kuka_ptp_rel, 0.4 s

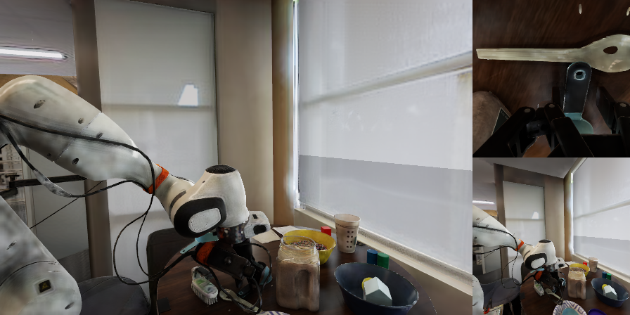R joints 25 -25 -33 -153 -9 145 -27, 448 -30 18, 24 12 -96, -46 89 0, 43. Camera 163 -554 410, 45 89 -7, 89 -45 -2

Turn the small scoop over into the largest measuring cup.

PTP_REL {A1 -0.12, A2 0.20, A3 0.06, A4 -0.15, A5 0.21, A6 0.32, A7 -0.23}
GRIP(42.6)
